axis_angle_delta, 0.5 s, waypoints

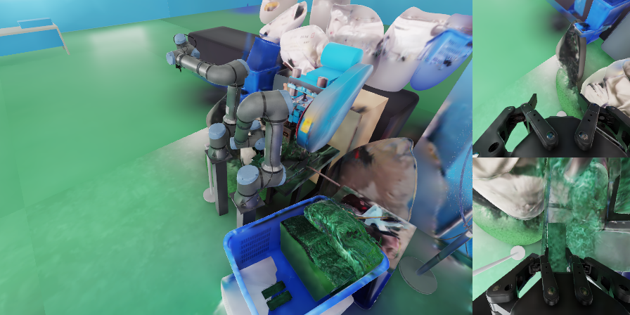R 274 98 53, 25 9 -96, 35 -94 0, 38. L -20 796 478, 15 46 -88, 94 -35 -3, 87. Camera -424 -998 1151, 32 68 -66, 91 -42 0

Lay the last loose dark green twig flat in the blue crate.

right position: -5.5 -18.2 5.5; rotation: -0.38 0.91 0.17 9.1; gripper: 0.0
left position: 0.0 0.0 0.0; rotation: -0.32 -0.67 0.67 0.1; gripper: 8.7
